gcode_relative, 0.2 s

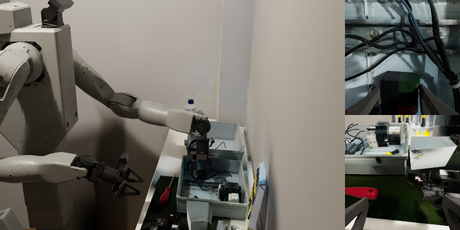R 450 -240 132, 93 2 -36, 1 -100 -2, 90. L 692 38 47, -1 -25 -97, -100 4 0, 44. Base. Camera 652 -1542 897, -5 94 -34, 100 6 0

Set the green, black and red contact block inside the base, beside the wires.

T1 G91 G1 X0.0 Y0.0 Z0.0 A0.0 B0.0 C0.0 S89.3
T2 G91 G1 X0.0 Y0.3 Z-0.1 A0.0 B0.0 C0.0 S56.3
